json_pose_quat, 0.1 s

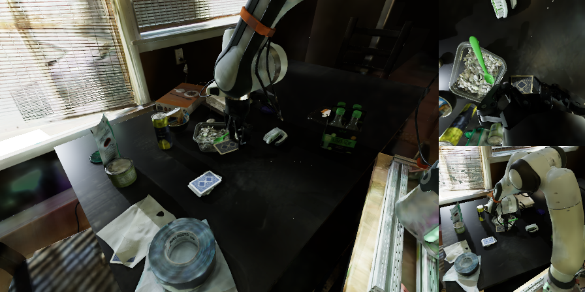R 520 -2 103, 0 1 -100, -89 46 1, 62. Camera 205 496 530, 49 -63 -60, -80 -60 -3
{"arm": {"position": [0.520, -0.002, 0.103], "rotation": [0.000, 0.517, -0.856, -0.003], "gripper": 0.062}}

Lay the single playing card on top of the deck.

{"arm": {"position": [0.524, 0.030, 0.090], "rotation": [0.001, 0.523, -0.853, 0.002], "gripper": 0.052}}
